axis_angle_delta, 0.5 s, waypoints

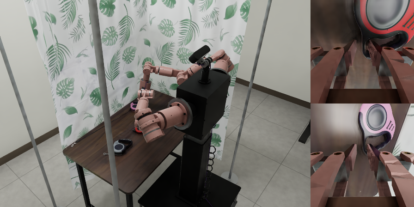R 569 -231 70, 17 2 -98, 97 14 17, 21. L 369 -27 25, 1 -24 -97, 100 5 -1, 24. Camera -590 1210 1295, 48 -67 -56, -81 -58 0

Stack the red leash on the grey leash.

right position: -0.2 0.1 -0.1; rotation: 0.24 0.91 0.35 0.3; gripper: 2.3
left position: 0.0 0.1 -0.3; rotation: 0.32 -0.17 0.93 0.3; gripper: 0.0
